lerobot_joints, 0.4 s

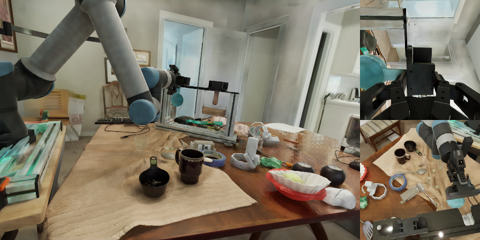R joints -191 -47 112 -244 -22 -90, 609 254 296, 54 84 -1, 1 0 100, 43. Camera 441 -631 302, 21 95 -22, 98 -20 9
{"j1.pos": -190.7, "j2.pos": -47.2, "j3.pos": 111.8, "j4.pos": -243.5, "j5.pos": -22.2, "j6.pos": -90.2, "grip.pos": 50}

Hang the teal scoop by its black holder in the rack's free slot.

{"j1.pos": -189.7, "j2.pos": -46.3, "j3.pos": 110.0, "j4.pos": -244.3, "j5.pos": -22.6, "j6.pos": -89.2, "grip.pos": 4}
